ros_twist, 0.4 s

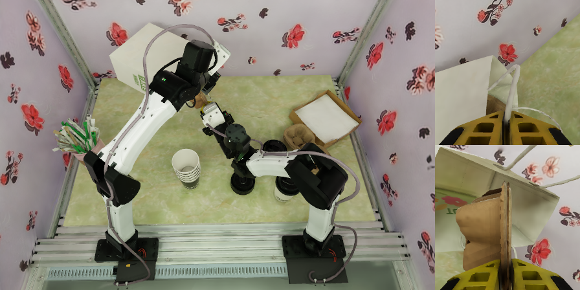R 405 35 256, 89 43 12, 37 -86 34, 7. L 452 34 374, 84 -20 -50, -46 -75 -48, 3. Camera -168 8 965, 51 0 -86, -2 -100 0

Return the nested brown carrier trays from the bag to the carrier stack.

right_twist: {linear: {x: -0.073, y: -0.032, z: 0.000}, angular: {x: -0.02, y: 0.01, z: -0.02}}
right_gripper: {position: 0.003}
left_twist: {linear: {x: 0.000, y: 0.000, z: 0.000}, angular: {x: 0.00, y: 0.00, z: 0.00}}
left_gripper: {position: 0.000}
